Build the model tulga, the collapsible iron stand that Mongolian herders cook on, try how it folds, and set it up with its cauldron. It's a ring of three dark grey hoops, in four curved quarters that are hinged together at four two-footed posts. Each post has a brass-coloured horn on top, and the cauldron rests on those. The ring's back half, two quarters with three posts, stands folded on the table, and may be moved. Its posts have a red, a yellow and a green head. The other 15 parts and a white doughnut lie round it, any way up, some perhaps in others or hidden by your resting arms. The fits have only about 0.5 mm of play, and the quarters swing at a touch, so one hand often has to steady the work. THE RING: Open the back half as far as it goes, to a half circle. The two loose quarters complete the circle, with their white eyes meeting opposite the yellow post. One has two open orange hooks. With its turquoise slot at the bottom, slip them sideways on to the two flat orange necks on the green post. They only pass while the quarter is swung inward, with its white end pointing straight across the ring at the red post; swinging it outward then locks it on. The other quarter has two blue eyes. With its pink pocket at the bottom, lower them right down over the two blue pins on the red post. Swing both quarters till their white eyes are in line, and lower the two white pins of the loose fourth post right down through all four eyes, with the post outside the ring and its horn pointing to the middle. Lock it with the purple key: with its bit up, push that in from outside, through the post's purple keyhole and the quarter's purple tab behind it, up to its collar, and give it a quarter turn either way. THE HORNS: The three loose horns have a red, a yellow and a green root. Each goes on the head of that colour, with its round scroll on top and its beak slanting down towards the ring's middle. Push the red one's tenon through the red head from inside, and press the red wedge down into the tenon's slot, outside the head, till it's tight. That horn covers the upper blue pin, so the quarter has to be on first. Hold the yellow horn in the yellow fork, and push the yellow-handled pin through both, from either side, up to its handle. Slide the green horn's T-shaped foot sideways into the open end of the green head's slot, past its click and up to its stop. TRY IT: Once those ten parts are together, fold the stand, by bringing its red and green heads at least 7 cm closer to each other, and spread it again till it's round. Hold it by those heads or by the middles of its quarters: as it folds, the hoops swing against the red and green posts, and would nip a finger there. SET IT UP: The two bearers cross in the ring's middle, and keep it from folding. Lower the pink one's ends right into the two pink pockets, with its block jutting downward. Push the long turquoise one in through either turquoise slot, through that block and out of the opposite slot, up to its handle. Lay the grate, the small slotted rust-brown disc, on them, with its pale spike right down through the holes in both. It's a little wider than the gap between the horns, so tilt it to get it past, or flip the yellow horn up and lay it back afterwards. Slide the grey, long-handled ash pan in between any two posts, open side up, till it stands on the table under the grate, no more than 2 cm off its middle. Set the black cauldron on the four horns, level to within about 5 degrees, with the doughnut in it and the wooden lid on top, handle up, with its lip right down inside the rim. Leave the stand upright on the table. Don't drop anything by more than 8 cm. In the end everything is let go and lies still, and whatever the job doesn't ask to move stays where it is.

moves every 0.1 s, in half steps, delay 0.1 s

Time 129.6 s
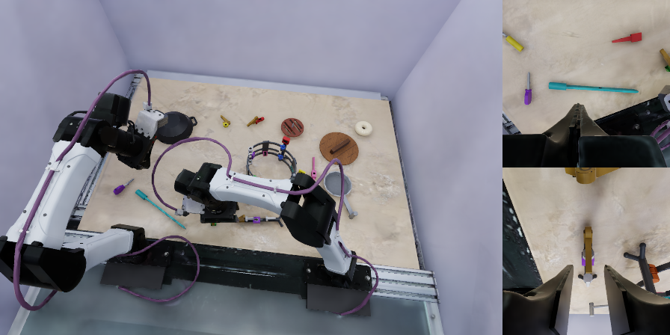C562 R492699313509600502499498600033 L431667341522591536586499449000

R504502498
hold
hold
hold
hold
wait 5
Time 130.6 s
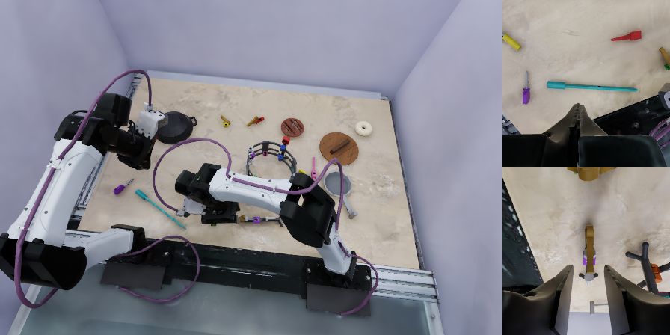C562 R492700313510599501499499600033 L431668341522591535586499449000

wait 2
R500516504500502502500
R502530504
R503538506498504502500
R497530508
R491526511499504506500
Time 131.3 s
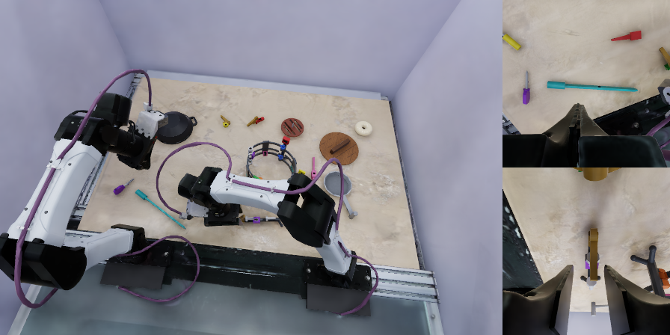C562 R494704312512599501499499600033 L431668341522591535586499449000

R491528509
R495530507
R497532506
R497532506
R497530506
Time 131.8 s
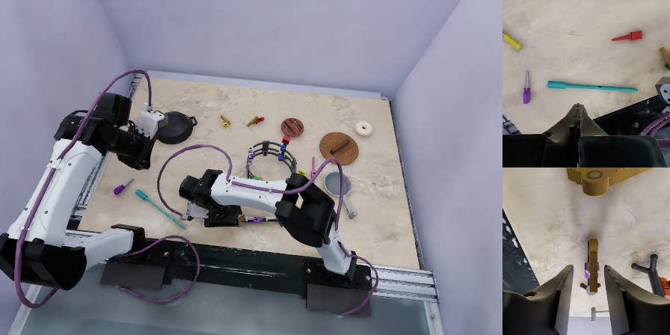C562 R494707312510599501499499600033 L430668341522591536586499449000

R495528509
R495522509
R495516509
R497514508
R499512506
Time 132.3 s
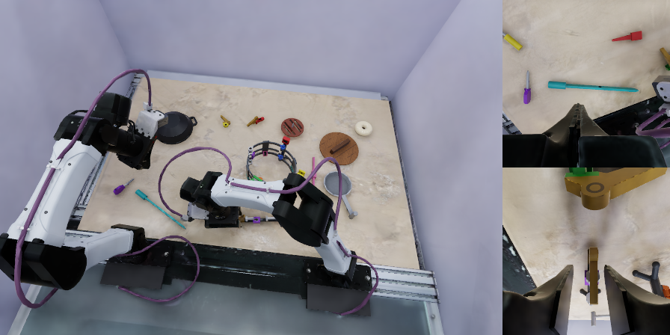C562 R493709312510599501499499600033 L430667341522591536586499449000

R499512506
R499512506
R499510506
R498506504
hold
